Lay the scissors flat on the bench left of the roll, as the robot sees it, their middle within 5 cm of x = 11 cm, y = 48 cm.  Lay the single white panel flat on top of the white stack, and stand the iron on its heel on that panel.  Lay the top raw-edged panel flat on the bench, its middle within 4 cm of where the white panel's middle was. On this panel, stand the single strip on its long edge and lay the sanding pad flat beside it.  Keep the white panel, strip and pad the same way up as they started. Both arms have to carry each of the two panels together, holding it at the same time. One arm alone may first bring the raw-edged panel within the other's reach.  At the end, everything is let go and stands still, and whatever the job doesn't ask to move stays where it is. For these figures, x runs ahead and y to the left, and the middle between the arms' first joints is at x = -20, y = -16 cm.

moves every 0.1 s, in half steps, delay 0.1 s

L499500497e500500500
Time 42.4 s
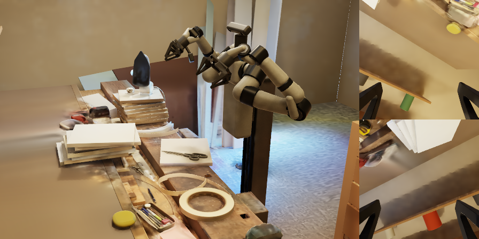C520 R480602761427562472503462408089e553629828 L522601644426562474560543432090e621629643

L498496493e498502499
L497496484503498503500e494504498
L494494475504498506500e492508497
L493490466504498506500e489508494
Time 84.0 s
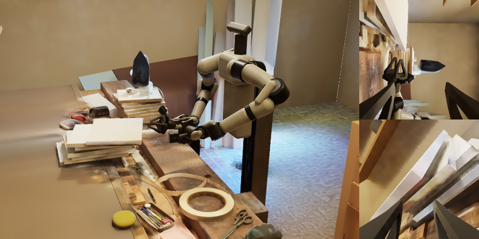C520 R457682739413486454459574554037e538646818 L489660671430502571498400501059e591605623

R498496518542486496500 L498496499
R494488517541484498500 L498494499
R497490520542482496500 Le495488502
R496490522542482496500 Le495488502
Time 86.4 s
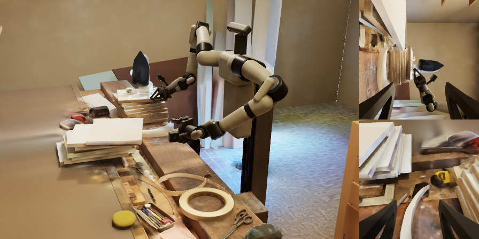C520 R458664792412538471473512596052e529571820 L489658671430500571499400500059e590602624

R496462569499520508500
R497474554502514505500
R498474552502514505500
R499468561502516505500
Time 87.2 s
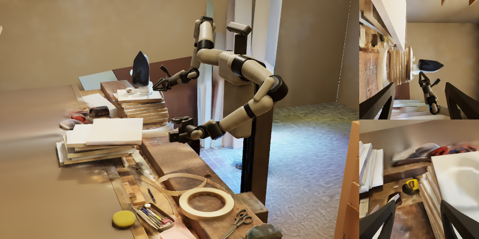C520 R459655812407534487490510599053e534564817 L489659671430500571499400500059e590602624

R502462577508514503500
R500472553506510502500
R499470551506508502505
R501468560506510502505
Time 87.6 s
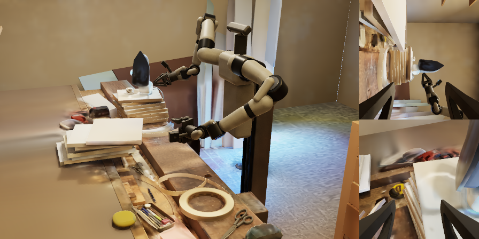C520 R459649824406533496498507600056e538560816 L489659671430501571499400500059e590602624

R502462577509512503500
R500472553508508503500
R499474551506508502500
R501470562506510502500
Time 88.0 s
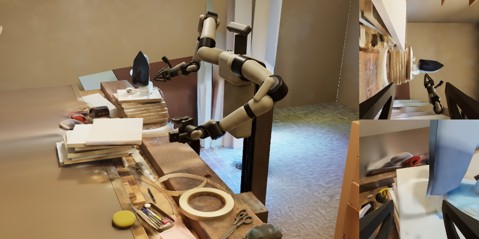C520 R459645833405532502503503600057e540558815 L489659671430501571499400500059e589602624

R502462577509514505500 Le495490502
R500472553505510504500 Le495490502
R499478544501510503500 L496496501
R499478551501514504500 L493494502
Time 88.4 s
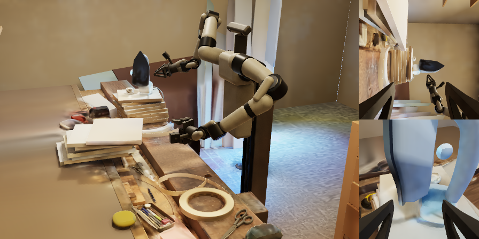C520 R460640844405530509510500600057e541557814 L489658670429501571500400500059e589601624

R499476555502516505500 L503504503
R499482542501512504500 L503504503
R498486533501508504500 L504502501
R499490521 L500500500
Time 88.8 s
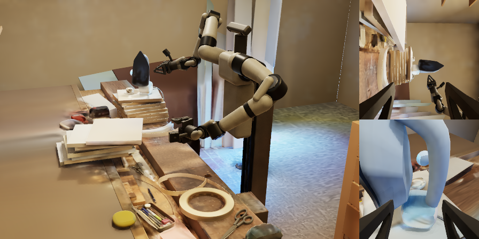C520 R460636854405527518518499598057e542557814 L489659671430500571499400500059e589601624

R498494516499506502500
R498494518497508501500
R497492520497508501500
R498492518499508502500
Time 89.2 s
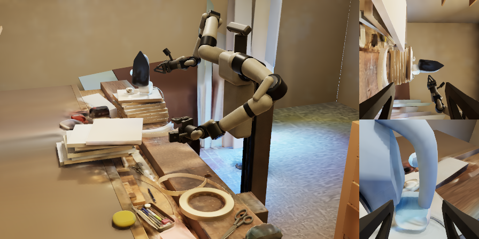C520 R460636857406527521522500598057e543557815 L489659671430501571499400500059e589601624

R496492518499508502500
R496492518499508502500
R496492518
R496494511
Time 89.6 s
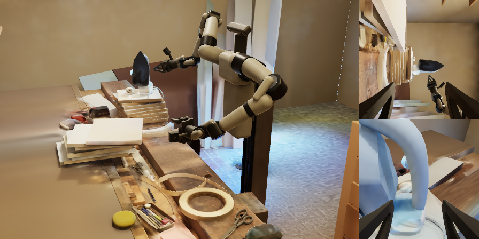C520 R460636859407526524525500597057e543557815 L489659671430501571499400500059e589601624

R496494505
R496494501
R496494501
R496494501
R497496503
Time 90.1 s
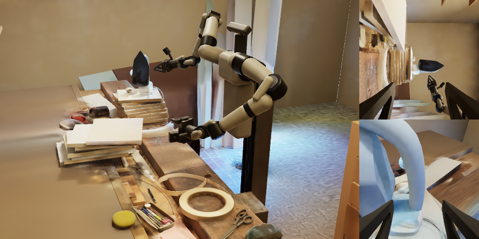C520 R460636860407526525526500597057e543557815 L489659671430500571499400500059e589601624

R497496503
hold
hold
hold
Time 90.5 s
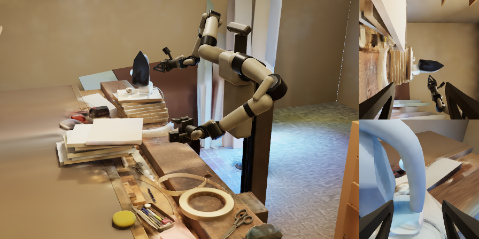C520 R459635860407526525526500597057e542558815 L489659671430500571499400500059e589601624

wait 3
R482506504
R461512507
R454516509498500499496
R462524510
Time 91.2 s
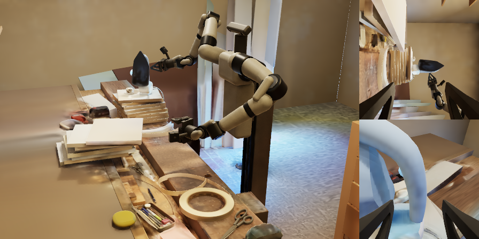C520 R453635861406525524525501597056e540560817 L489659671430500571499400500059e589601624

R464522512
R464520512
R466520511
R469520510
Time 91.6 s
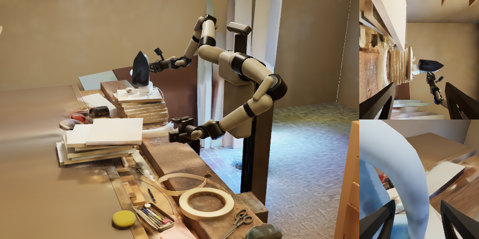C520 R445638864406525525526501597053e537564819 L489659671430500571499400500059e589601624

R481514506501502498460
R497512503501502498460e504510508
R504508501501500498460e507506505
R504508499501500498465
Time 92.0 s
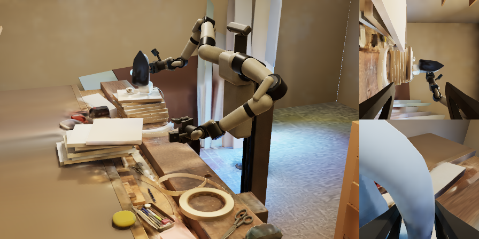C520 R442638864406525525526501597036e535566820 L489659671430500571499400500059e589601624

R504506499501500498465
R504506499501500498465
R505490498
R506474496
R505460493
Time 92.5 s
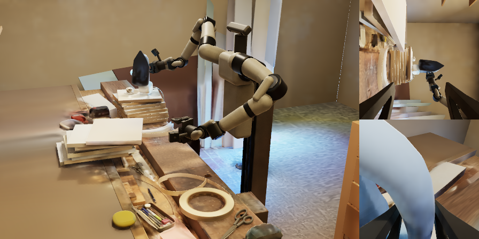C520 R443638864407527526527501596035e536565820 L489659671430500571499400500059e589601624

R501448492
R496454494
R490456498504498508490
R490458505504498508490
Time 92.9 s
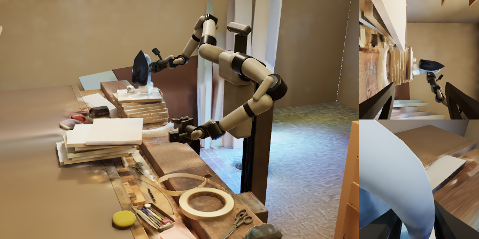C520 R445638862408531525527502596034e538562819 L489659671430500571499400500059e589601624

R490458505505500510490
R488458504505500510490
R486458503505498510490
R490468503504498508490
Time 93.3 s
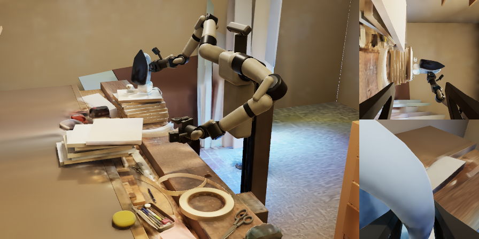C520 R444636862408530525527501596032e539562818 L489659671430500571499400500059e589601624

R492476504502500505490
R495488502
R497494501501500503472
R500498500500500500472
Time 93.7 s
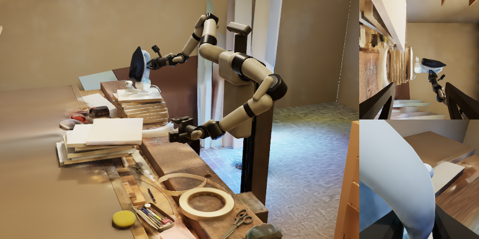C520 R443633863407527525527501596028e539561818 L489659671430500571499400500059e589601624

R500500500500500500472
hold
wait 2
R494496475
R489488449
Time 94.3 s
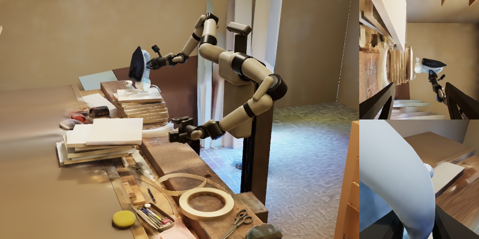C520 R443633862407527526528501596028e540561818 L489659671430500571499400500059e589601624

R481482425
R478480420499494502490
R482484432
R483486436500494500490
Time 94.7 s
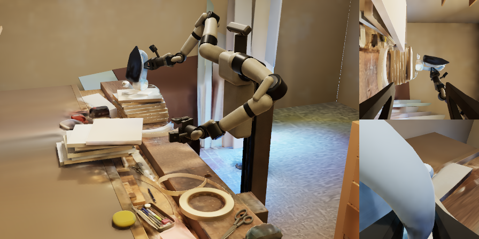C520 R440630848407527524526501597028e540559817 L489659671430500571499400500059e589601624

R477488428500488500490
R476490425500486500490e488488487
R475494427500482500490e483488488
R478500432501480498490
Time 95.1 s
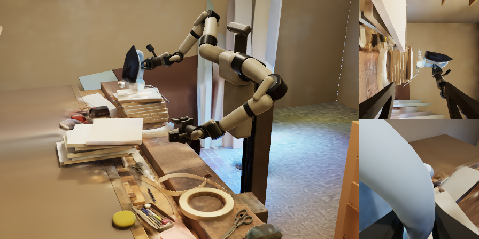C520 R435626834405526515516501599028e540557816 L489659671430500571499400500059e589601624

R482508438499480497490
R476506425499478497490
R473502418498474499490
R476506421498476499490
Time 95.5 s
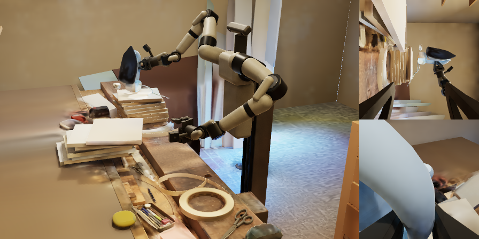C520 R430625822403526503503500600028e538557815 L489659671430500571499400500059e589601624

R477510423499476497490e479506499
R476510421499476497490e477506498
R479508424499476497490
R482510427497478497490
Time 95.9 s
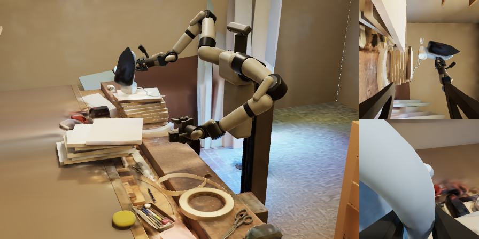C520 R425624808404526488487500599028e535558815 L489659671430500571499400500059e589601624

R481512425497478497490
R480510420498476499490
R483510419498478499490
R485512418497478497490
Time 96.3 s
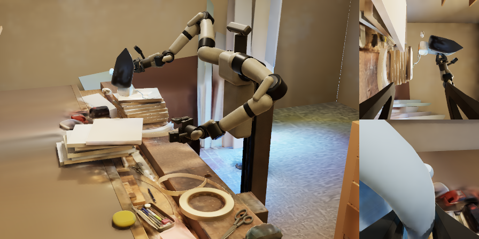C520 R420624795407526475474499596028e532560816 L489659671430500571499400500059e589601624

R486512421497480497490
R489512419497480497490
R490512417497480497490
R491514420496480499490
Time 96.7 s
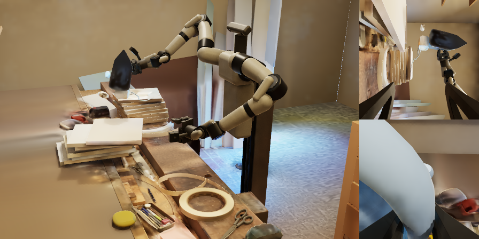C520 R417624782411527463461499592028e528565818 L489659671430500571499400500059e589601624

R492514418496482499490
R494516417497482497490
R496514422497484497490
R497514420496484499490
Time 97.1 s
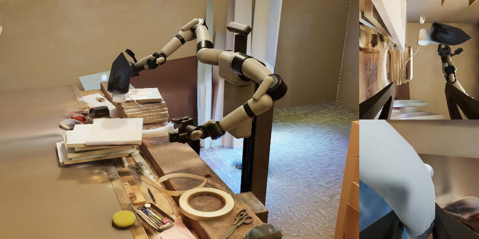C520 R415625767416527452451499587028e523572820 L489659671430500571499400500059e589601624

R498516418496484499490
R500518419496484499490
R501518422497486497490e473584516
R502518420497488497490e480666525
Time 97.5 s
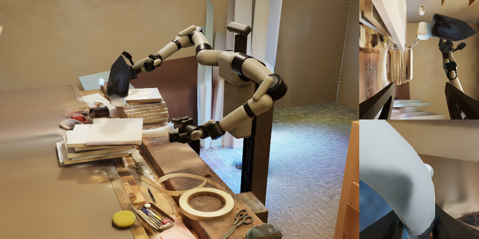C520 R413626753421527444442497581028e519587823 L489659671430500571499400500059e589601624

R504520425495488496490
R504528425491488495490e481684489
R502514413491488497490e471622464
R498474406490486505490
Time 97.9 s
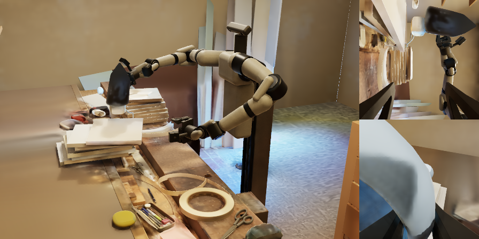C520 R413636741426533441437500578028e515612822 L489659671430500571499400500059e589601624

R499454404490482509490
R500472406494482506490
R504492412495484502490
R508494409493484502490
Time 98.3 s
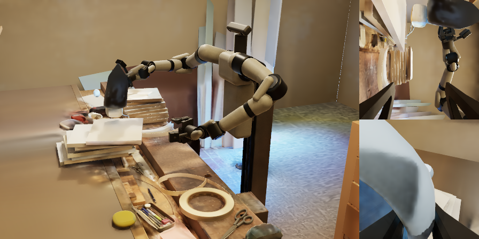C520 R411633727431530434430500572028e509620814 L489659671430500571499400500059e589601624

R506484407495482502490
R506480407495482502490
R511488406494486504490e474540442
R511498406494488504490e480544439
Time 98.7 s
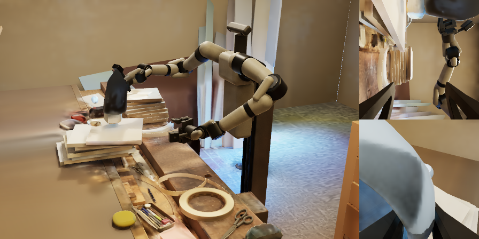C520 R410635713436529429425499566028e504625806 L489659671430500571499400500059e589601624

R516506410494488500490
R519512424494490500490
R518512434493492502490
R518518451494494500490
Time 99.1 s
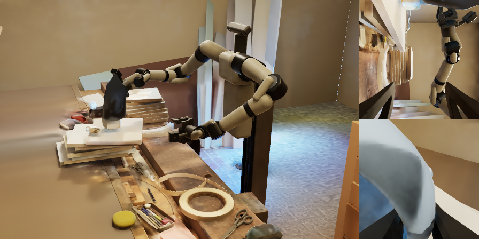C520 R410638703438527427423498564028e501630798 L489659671430500571499400500059e589601624

R521524465495494496490
R522520474498494495522
R522520474498494495522
R523520477498494495520e506522489
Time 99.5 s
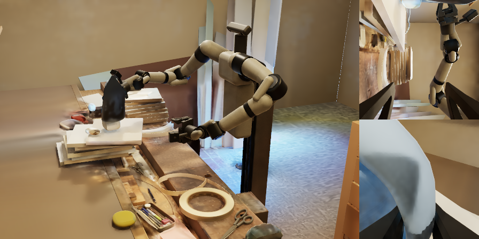C520 R409637701438525426423498564045e501632796 L489659671430500571499400500059e589601624

R521524482500496494500
R521526484500496494500
R518528485501496492500
R514520490
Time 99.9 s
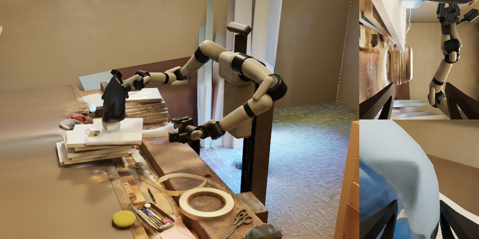C520 R411639699439525425422500563048e501633796 L489659671430500571499400500059e589601624

R515508499
R516502510
R520498520
R522496527
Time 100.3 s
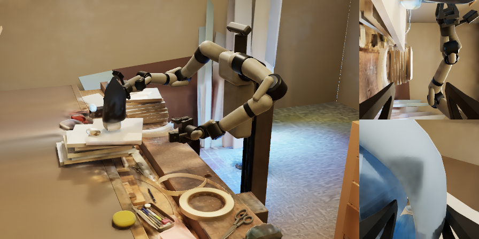C520 R414639700440525424421500562048e502633798 L489659671430500571499400500059e589601624

R523496530
R521496529
R516498525
R508502518e511510510
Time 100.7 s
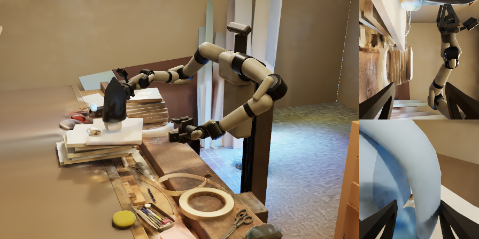C520 R418637705441525423421501561048e505633803 L489659671430500571499400500059e589601624

R505500515e510512508
R508502514
R510500512
R506500517
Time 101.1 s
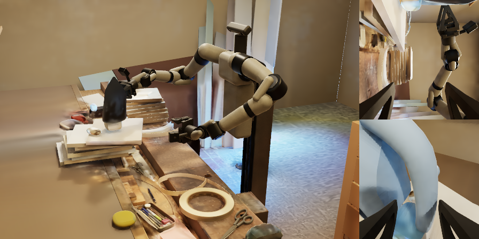C520 R419636707441525424421501562048e507634805 L489659671430500571499400500059e589601624

R507500515
R508498514
R505500510
R502500505
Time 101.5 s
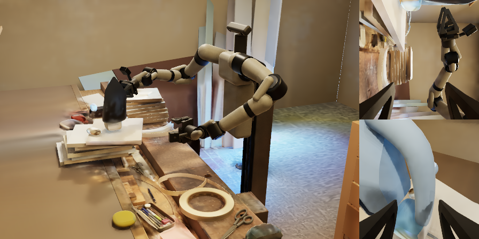C520 R421636709441526424421501561048e508633807 L489659671430500571499400500059e589601624

hold
hold
hold
hold
hold
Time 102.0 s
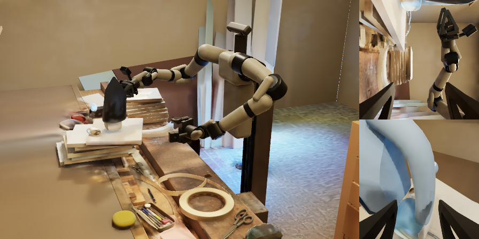C520 R421636709441526424421501562048e509633808 L489659671430500571499400500059e589601624

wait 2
R509500516498502499500
R518498532496504499500
R519502554490506498500
R518506568485504499500
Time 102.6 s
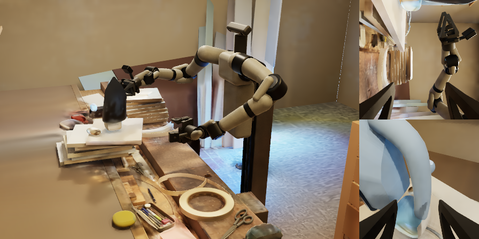C520 R423634715439522424423504563048e512633812 L489659671430500571499400500059e589601624

R515514559488504498500
R500518553483496500500
R484506556472490507500
R480510548479496505500
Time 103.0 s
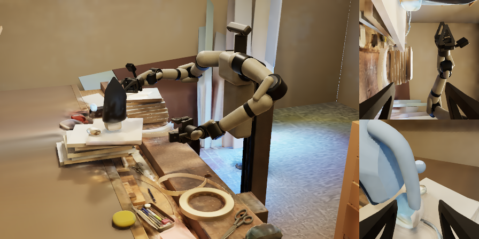C520 R423632727439509421422510561048e520635818 L489659671430500571499400500059e589601624

R480514544481494506500e523532496
R474496548473488516500
R473498545481494512500
R482504544485494512500
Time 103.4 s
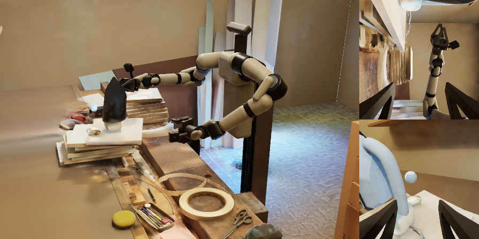C520 R418634737444492418417514555048e524640817 L489659671430500571499400500059e589601624

R483488551480490520500
R476494553483496517500
R489500549484496513500
R497488556481490518500
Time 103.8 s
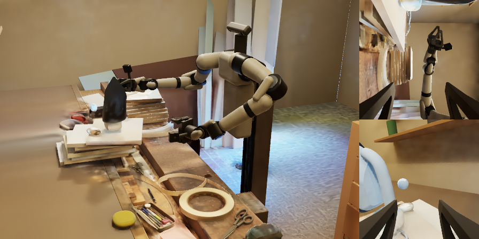C520 R416632746450477417414510550048e525644815 L489659671430500571499400500059e589601624

R490494562482494515500
R499494561481496510500
R510484561483494513500
R507486573483496513500
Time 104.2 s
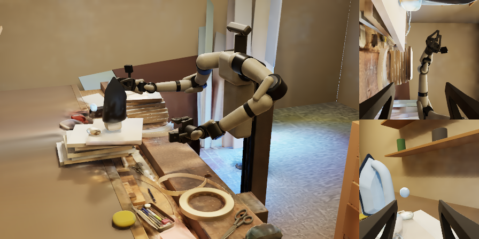C520 R416629759456462418411507545048e526647813 L489659671430500571499400500059e589601624

R512500572485494507500
R519498571484492503500
R521494571487494502500
R522500568488492498500
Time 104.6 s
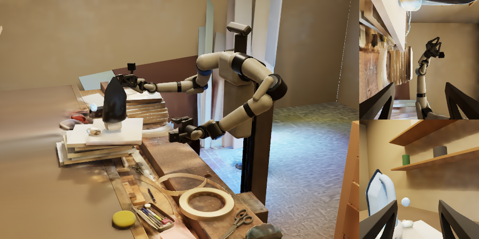C520 R419627773461451422409508540048e528648814 L489659671430500571499400500059e589601624

R524506568489490496500
R524504568491490495500
R527502567493490491500
R529504566491490488500
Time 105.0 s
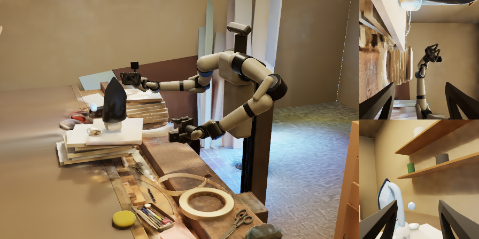C520 R424626787464447423407514533048e532648816 L489659671430500571499400500059e589601624

R529508566492490486500e524500511
R532514565493492485500
R533512567492494482500
R532516565492494480500
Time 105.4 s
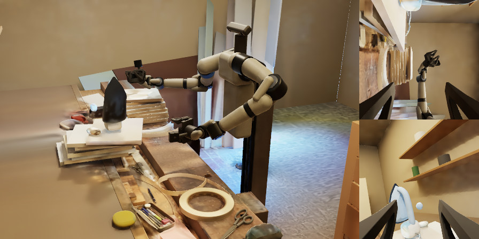C520 R430627800463446424407525527048e537647819 L489659671430500571499400500059e589601624

R532518565493494478500
R534518565493494478500
R534518564493494478500
R534524564493494474500
